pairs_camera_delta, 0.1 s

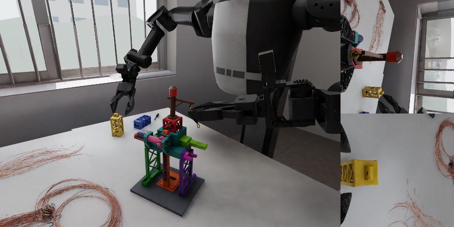R -252 0 993, -16 91 -37, -97 -9 21, 60. L 66 -6 553, -88 4 47, 43 -30 85, 31. Camera 479, 1 -93 -38

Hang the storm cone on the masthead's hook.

R: position x=+0 y=+0 z=+0 rotation rx=-0.1 ry=+0.0 rz=+0.0 grip=+1 | L: position x=+0 y=+1 z=+1 rotation rx=+0.7 ry=-0.3 rz=+0.6 grip=-14
